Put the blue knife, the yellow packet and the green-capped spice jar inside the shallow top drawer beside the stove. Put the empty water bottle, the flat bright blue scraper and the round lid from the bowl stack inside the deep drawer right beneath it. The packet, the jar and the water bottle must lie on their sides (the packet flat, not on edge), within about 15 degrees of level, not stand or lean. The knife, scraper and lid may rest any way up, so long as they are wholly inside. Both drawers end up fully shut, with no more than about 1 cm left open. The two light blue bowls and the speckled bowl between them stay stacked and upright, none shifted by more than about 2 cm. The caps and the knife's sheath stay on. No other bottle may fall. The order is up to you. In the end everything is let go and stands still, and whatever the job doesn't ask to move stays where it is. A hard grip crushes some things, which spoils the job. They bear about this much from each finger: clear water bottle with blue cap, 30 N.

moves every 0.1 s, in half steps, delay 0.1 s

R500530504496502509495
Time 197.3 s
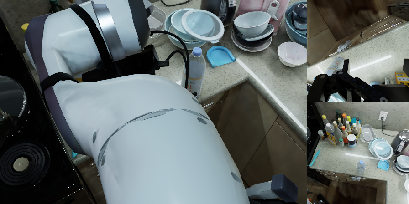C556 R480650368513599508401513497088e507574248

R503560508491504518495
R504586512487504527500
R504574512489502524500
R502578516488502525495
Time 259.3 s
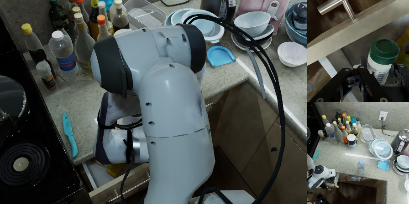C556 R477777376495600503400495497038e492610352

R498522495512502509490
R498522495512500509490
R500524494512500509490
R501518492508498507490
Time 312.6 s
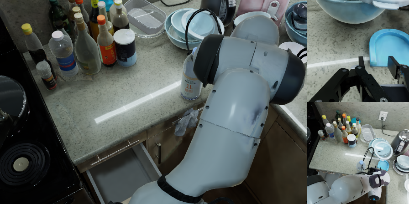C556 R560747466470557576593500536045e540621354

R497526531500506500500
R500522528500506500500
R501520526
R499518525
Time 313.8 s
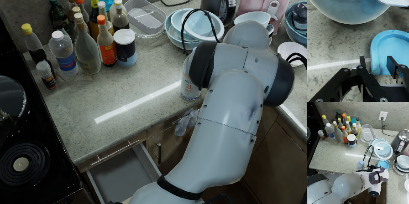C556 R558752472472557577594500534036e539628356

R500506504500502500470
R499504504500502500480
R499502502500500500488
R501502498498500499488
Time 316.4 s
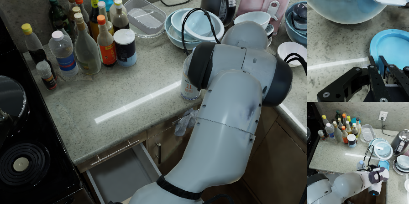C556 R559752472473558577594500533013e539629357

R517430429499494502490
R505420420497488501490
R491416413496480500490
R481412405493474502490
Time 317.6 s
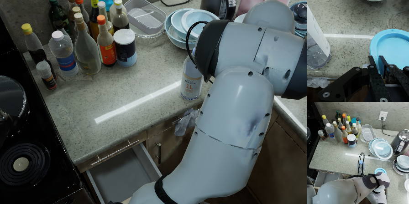C556 R565736441464574558584499554013e538602344

R471430420494480504490
R467428419494478504490
R465428414492476503490
R464426405490474503490
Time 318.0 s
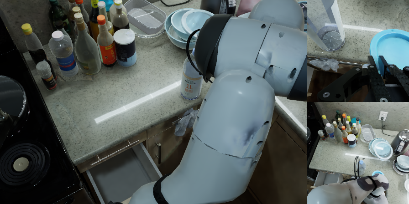C556 R566730430461578549579501562013e537595339

R466432422492478503490
R463432419492478503490
R459432411490474503490
R458432402489472502490
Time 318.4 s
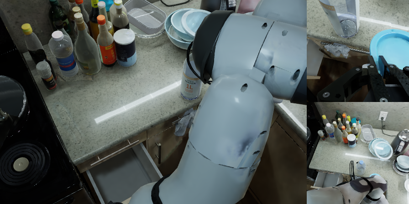C556 R566724420459582539572503569013e535588333

R460440420492478503490
R453442417490474505490
R444446412488470504490
R440452410488468504490
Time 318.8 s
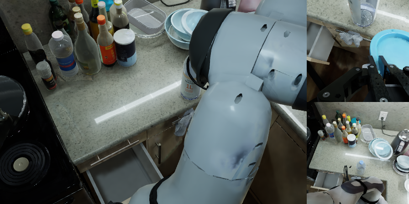C556 R565720408457586528564507577013e532583327

R431458407487466501490
R422464403485462501490
R425468415487466501490
R415478420486466503490
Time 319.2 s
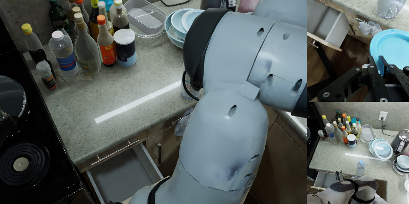C556 R560717397457590512551512585013e529579322

R411486420486464503490
R416490429488466504490
R411498431486466503490
R405502435486464503490
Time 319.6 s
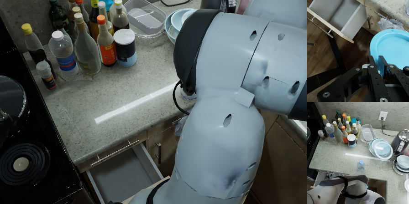C556 R552719388459591498537518591013e526577320

R408504439486466503490
R402510443486464503490
R400514442486464503490
R406516444487466501490
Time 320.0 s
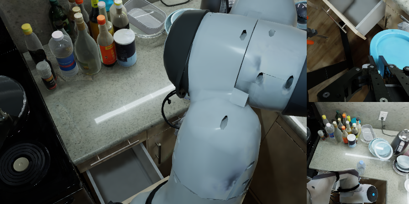C556 R541722381463591484522525594013e523576320

R406520444487464501490
R406524444485464499490
R411526446485464499490
R411530446485464499490
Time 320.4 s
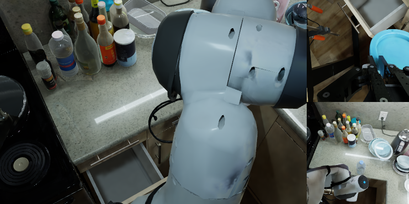C556 R530726375469591471507532594013e519577322

R411534446485464501490
R418534447485466501490
R416536446483464500490
R417536444481464499490
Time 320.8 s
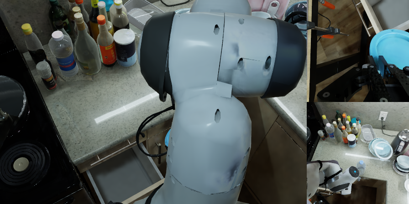C556 R518732369477589460492539592013e514578325

R420534447483464500490
R418536447483464500490
R418536447482464497490
R423534449482466497490
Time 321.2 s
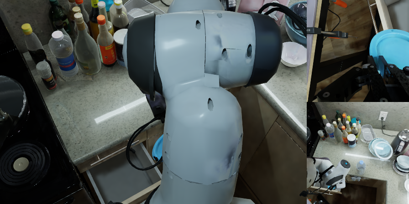C556 R507738363488586450478546586013e509581330

R421534450481464499490
R421534455481464499490
R426532459481468499490
R444522468485476501490
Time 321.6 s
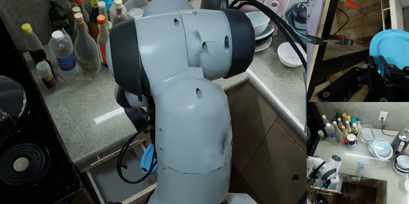C556 R497743356500583444466553578013e502585334

R451516470485480501490
R461510472484482502490
R463506473484482502490
R465502474484484502490
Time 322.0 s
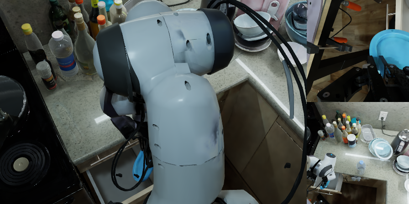C556 R490748353507581441459556572013e497589337

R467500474485486501490
R471496476487488501490
R473494475487490501490
R475494475487490501490
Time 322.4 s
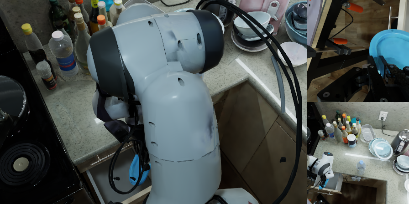C556 R487750352511579440456558568013e494591339

R475492475487490501490
R479492477486492503490
R482490480486494503490
R488488482488496504490
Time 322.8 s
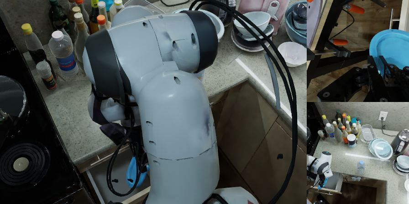C556 R484751350514578439454560566013e493593340

R489486483489496502490
R491484484490496503490
R491482484490496503490
R491484486492498503490
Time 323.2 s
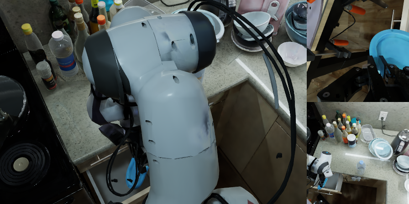C556 R484751350515577438453561564013e492593340

R495488492494498504490
R498492495
R501494498
R500496500
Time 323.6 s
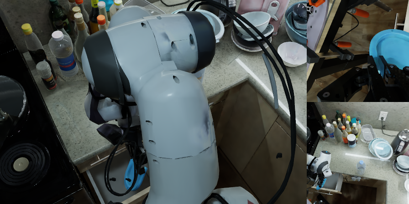C556 R483750348515575436453563562013e492593340

hold
hold
R498496499
R496496499
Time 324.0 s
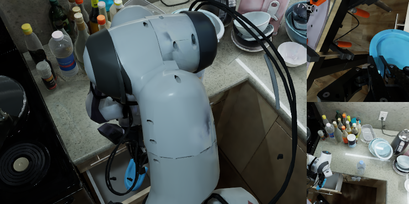C556 R483750349514575435452562562013e493593341

R496496499
R497498497
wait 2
R500500496
hold
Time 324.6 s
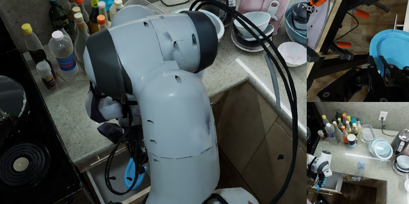C556 R483750349514575436451562562013e493593340

hold
hold
hold
hold
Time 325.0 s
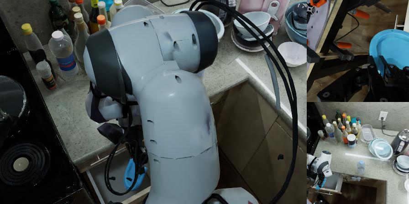C556 R483750348514575435452562562013e493593340

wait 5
R496530509510500506490
R493560519523498513490
R495570519527498515490
R495586518528498517490
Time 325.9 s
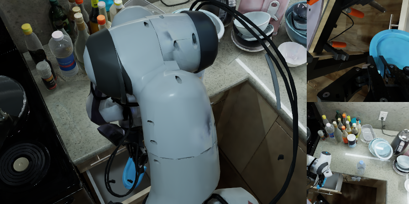C556 R482753350511579440449556565013e493593340

R492598521531498520490
R492592521527500519490
R490598520526500521490
R489602522530500522490
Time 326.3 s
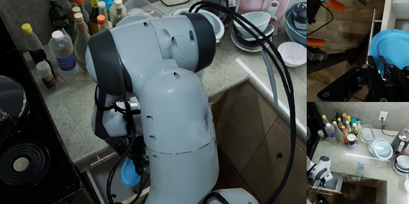C556 R481763353505588454444541572013e493597344

R488594521526500521490
R488598519524498520490
R485604522524498520490
R483598521521498517490
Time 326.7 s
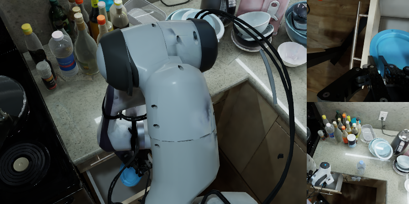C556 R481775356497594467440525576013e496605350

R481604523518498515490
R479612526516496515490
R476606529512496513490
R476612529512496513490
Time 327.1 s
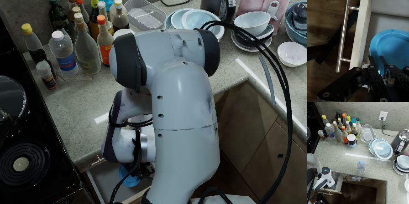C556 R480786359492597476437514576013e500616357

R475618531512496513490
R476610529512496513490
R476616529512496513490
R476620529512496513490
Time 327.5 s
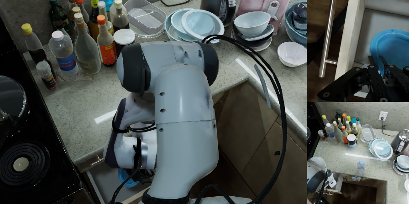C556 R479798362489597481434507575013e502629361

R477610527512496513490
R477616527513500511490
R477618527513506509490
R477610526512508507490
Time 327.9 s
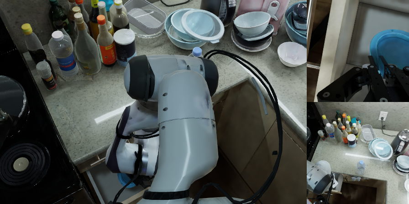C556 R478810365486598485433501574013e504642363

R479614522513520501490
R481610521512530496490
R483594515511530494490
R484586513510534491490
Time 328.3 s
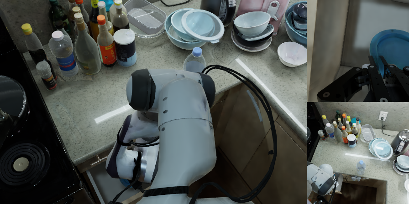C556 R477822368485599491438498579013e504655363

R483578511510534491490
R485570511510534491490
R488562508508528490490
R491556507507526492490
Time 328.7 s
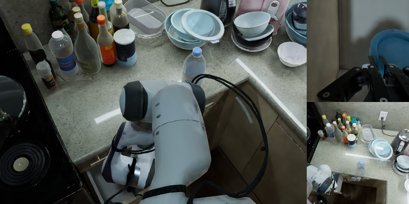C556 R476830369489599496450498586013e499663362

R493550506507522494490
R498548506507520494490
R500548504507520494490
R503548503507520494490
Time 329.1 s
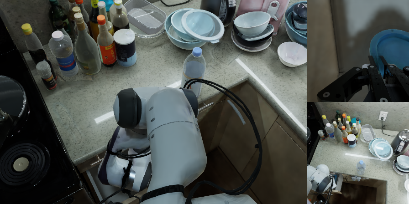C556 R475833370491600499456497590013e496667360

R501546503507520492490
R502540501507514494490
R501534498506510496490
R501528498503508497518
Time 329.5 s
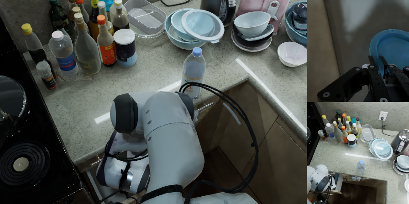C556 R475836371493600501463497593013e493670359

R503526499503508497518
R503524499503506497518
R501524496503506499508
R502522494
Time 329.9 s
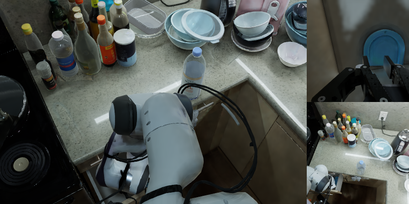C556 R475837371494600502464496593031e492671358

R501518496
R500510500
R499504502
R499498504
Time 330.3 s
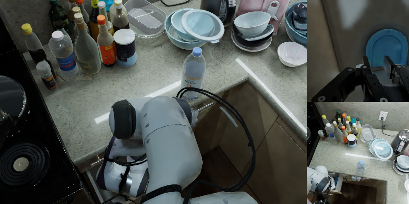C556 R476840370495600503466496594031e492674357

R499496504
R497494501
R498494499
R499496497
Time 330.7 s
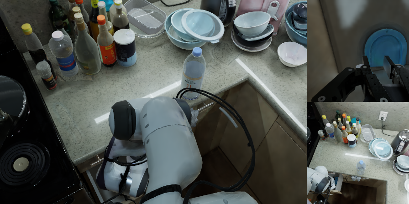C556 R475840371495600503466495594031e492675357

R499496497
R499496497
R499496497
R501496498
R501496496
R501496496
R501496496
R501496496
R501496498
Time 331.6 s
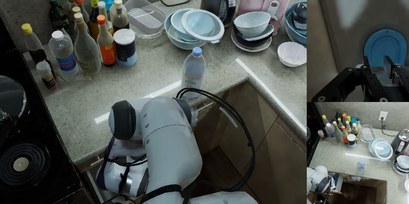C556 R475840371494600503466495594031e492675357

R501496498
hold
hold
hold
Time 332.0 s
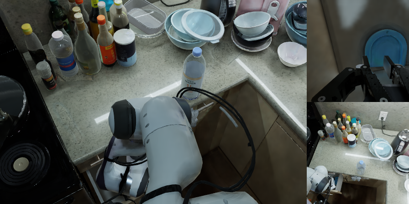C556 R475840370494600503466495594031e492674357

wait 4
R498478499
R498458499500498500500
R497442497495482507500
R496432494493466512500
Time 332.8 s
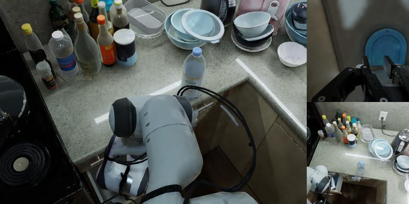C556 R475838370494600502465496594031e493672358

R498424489491454518500
R505420482486448518500
R508400473482450519500
R506380468481450516500
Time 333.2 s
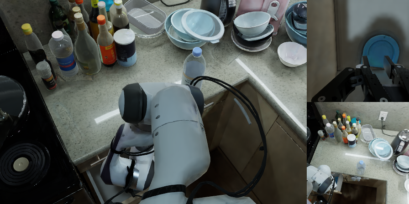C556 R475829369487599497448496585031e500662362

R506354462479466509500
R506334457478482500500
R507322453478494491500
R506362462482498491500
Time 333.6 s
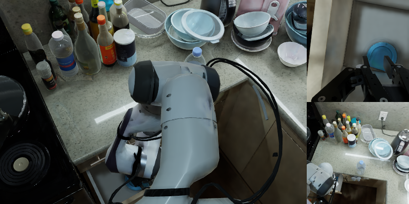C556 R477811365484598485436501577031e506644363

R508362462484502487500
R524360471484506487500
R541350477481512488500
R568348503481516495507
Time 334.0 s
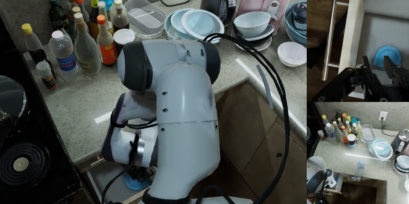C556 R479792360487596476437511577031e502623359

R587350525481520499507
R600358545484522507510
R603366555486524514500
R600374562488524521509
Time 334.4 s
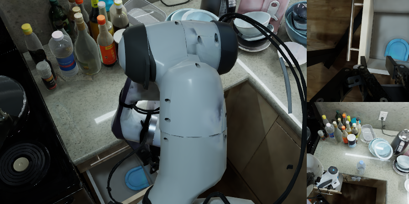C556 R492773362486594468445520581040e507603351

R598380568491522524500
R591386580493520529506
R586390593496520533500
R581394606499520536500
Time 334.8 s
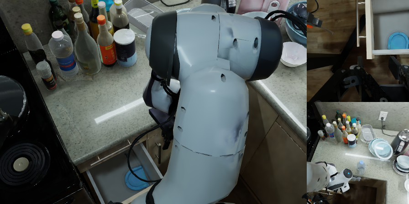C556 R509755369473589464454521586048e519592341

R578398614502520539500
R576402619504520540500
R577404624505520543500
R578406626505520543506
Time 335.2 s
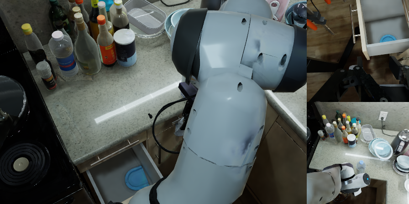C556 R523739380455582465462517591049e528589336

R578408631507520543506
R581414634507520543506
R582420637507520543500
R584422638506520545500
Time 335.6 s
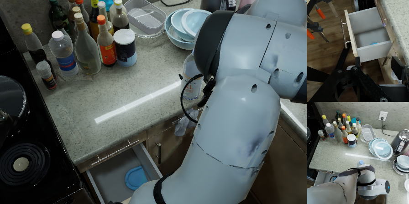C556 R537723392438573472471512595056e537591335

R585424640506520545500
R577420645506520545500
R570416651504522546500
R542444624504514534505
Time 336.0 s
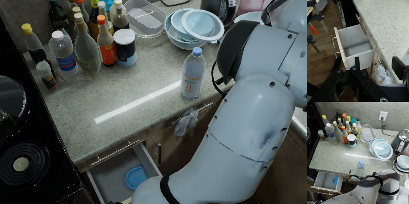C556 R550709406422559480480507598057e548601338

R510442630505514536505
R479432638506514541500
R457436629507512537500
R454452607508508529500
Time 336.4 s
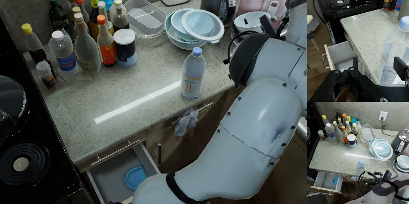C556 R553698419412545487488505599062e555612341

R458470580507506522500
R462476565506506517500
R468480556507504516500
R472480551508504514500
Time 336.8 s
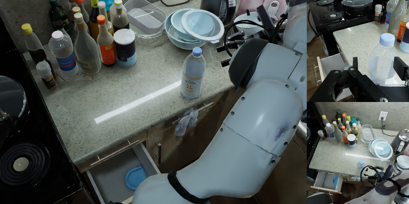C556 R547694427408537490491504599062e556617343

R473482547508504512500
R474482546506504511500
R474484546506504511500
R474484546506504511500
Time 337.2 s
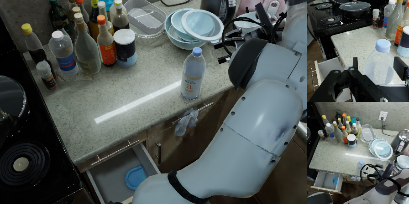C556 R545693429407535491492504600062e556618343

R476488544507502509500
R480490540508502507500
R483492538508502507500
R486492537506502507500
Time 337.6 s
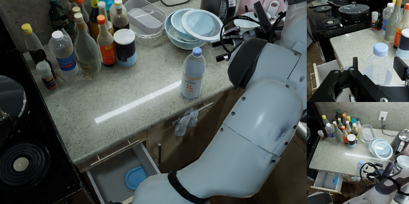C556 R544692430406533491492503600062e556618343

R486494537506502507500
R486494535506502507500
R490496532507500505500
R495496524
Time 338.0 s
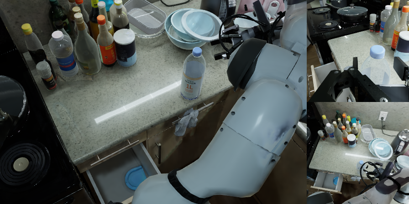C556 R542691432405531493493502600062e556619344

R501496515
R506494507
R506494502
R504496500
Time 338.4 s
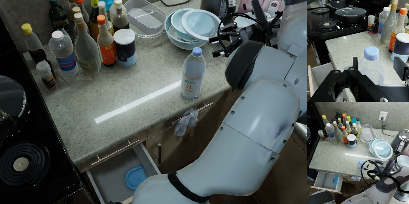C556 R541691435405531493492500600062e556621345

R503498497
R501500496
R502502494
R502502494
R501500496
R500500496
